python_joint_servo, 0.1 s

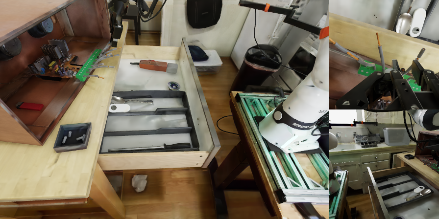R joints -52 30 36 -93 -7 130 -39, 690 -238 109, 27 12 -96, -36 93 1, 27. Camera 494 381 414, -3 -67 -74, -100 -2 6
arm.servo_j([-0.904, 0.526, 0.620, -1.617, -0.116, 2.268, -0.688])
arm.gripper.move(0.027)

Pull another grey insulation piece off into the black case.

arm.servo_j([-0.901, 0.530, 0.612, -1.631, -0.119, 2.309, -0.689])
arm.gripper.move(0.024)
